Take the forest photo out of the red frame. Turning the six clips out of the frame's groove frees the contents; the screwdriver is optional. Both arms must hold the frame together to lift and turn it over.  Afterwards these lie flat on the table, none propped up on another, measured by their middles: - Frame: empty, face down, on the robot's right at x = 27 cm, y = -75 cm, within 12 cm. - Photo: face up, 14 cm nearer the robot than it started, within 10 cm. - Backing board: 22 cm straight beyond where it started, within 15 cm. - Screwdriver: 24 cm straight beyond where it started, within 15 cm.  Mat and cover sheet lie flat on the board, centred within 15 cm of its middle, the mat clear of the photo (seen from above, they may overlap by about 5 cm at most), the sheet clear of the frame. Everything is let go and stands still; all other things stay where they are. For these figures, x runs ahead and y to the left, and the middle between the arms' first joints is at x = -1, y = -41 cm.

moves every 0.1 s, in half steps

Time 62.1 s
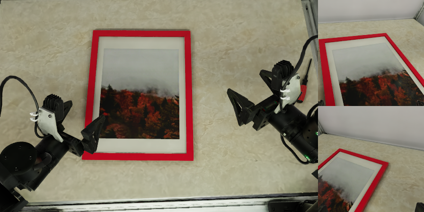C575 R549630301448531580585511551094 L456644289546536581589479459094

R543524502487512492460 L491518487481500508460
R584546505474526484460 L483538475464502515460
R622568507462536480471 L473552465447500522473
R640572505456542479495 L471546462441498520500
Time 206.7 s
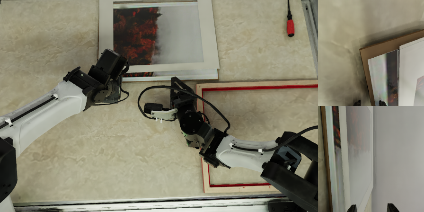C575 R510673316470522593496402522034 L463692321506592539510460591019

R500504500 L498512494
R499504498 L500512493
R500504500 L500512493
R502504499 L500508493
L500504493
R502504499 L498504501
L499504508
L499504513
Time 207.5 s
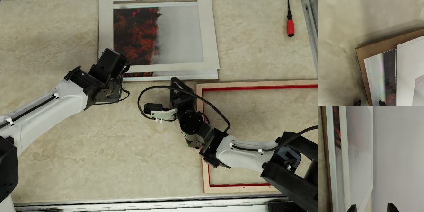C575 R509673316470522593496402522034 L464692323505592540510460591019

L499504513494502502500
L496504508494502502500
L494504509494502502500
L491504511494502502500
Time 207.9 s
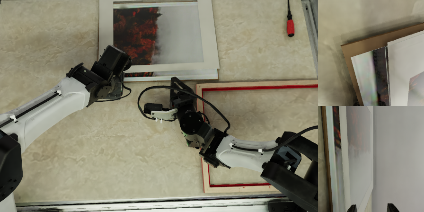C575 R509673316470522593496402522034 L465692324505592540510460591018

L491504511494502502500
L491504509494504502500
L491504504494504502500
L491504501494504502500
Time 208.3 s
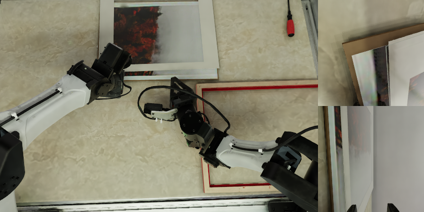C575 R509673316470522593496402522034 L465692326505592540510460591018

L491504501496504501500
L491504501496504501500
L491504501496504501500
L491504501496504501500
L491504501496504501500
L493506500496504501495
L496506501496504501495
L497506500496504501494
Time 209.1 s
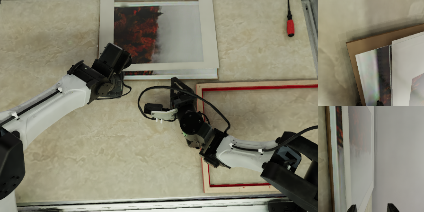C575 R509674316470522593496403522034 L465692326505592539510460591013

L500506500496504501495
L500506500496504501495
L499506498496504501500
L498506497502504499500
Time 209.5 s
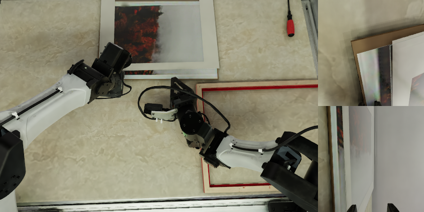C575 R509674316470522593496403522034 L465692326505592540510460591009

L498506497510504498500
L497508495518504497500
L497508492520504498500
L497508492516504501500
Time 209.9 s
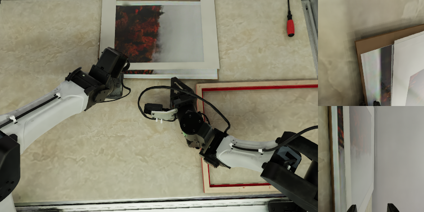C575 R509674316470522593496403522034 L465692327507587548508452587008

L497506492508504504500
L497506492501504504495
L498508490498504504495
L495508486496506505495
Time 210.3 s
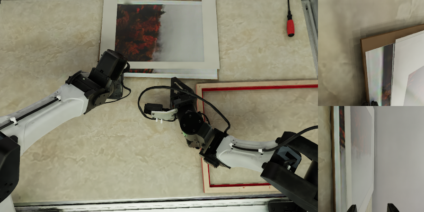C575 R509674316470522593496403522034 L465692328507585551508448585003

L497510485495506503500
L497510485495506503500
L497510482494504502500
L497510482492504503500
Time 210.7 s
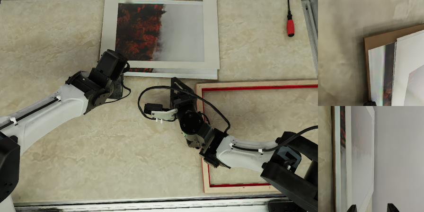C575 R509674316470522593496403522034 L465692328507585552508447585000

L497510482492504503500
L497510482492504503500
L497510482492504503500
L497510482492504503500
L497510482492504503500
L497510482492504503500
L497510482492504503500
L497510482492504503500
L497510482492504503500
L497510482492504503500
L497510482492504503500
L497510482492504503500
L497510482492504503500
L497502482492504503500
L497494482492504503500
L497486482492504503500
L497478482492504503500
L498478487488506504517
L498480490482506505517
L500478497478508503514
L503480505478508500500
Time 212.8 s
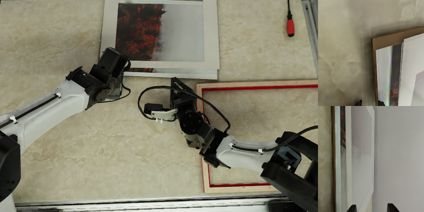C575 R509674316470522593496403522034 L464692326505589545511455589016

L502480506484506499500
L502480503490506500500
L504486499496504498500
L506492501
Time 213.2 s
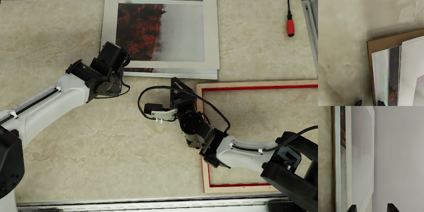C575 R509674316470522593496403522034 L464692327504591540512459591017

L507500503
L507506503
L506508501
L504508499
L504508499
L504508502
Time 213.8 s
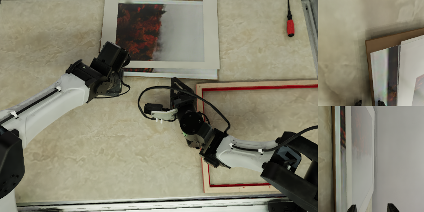C575 R509674316470522593496403522034 L464692327505591541512459590017

L503508505
L504506509
L504506512
L503506515
L503506515
L502506510
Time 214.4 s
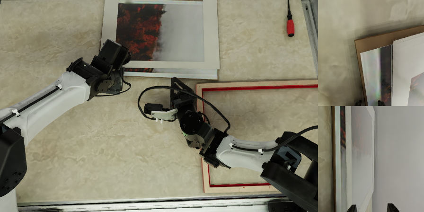C575 R509674316470522593496403522034 L465692329505591542512458590017

L500506507
L500506503
L500506503
L500504503
L500506503
L500506503
L500504503
L500506500496504498495
L500506500496504498495
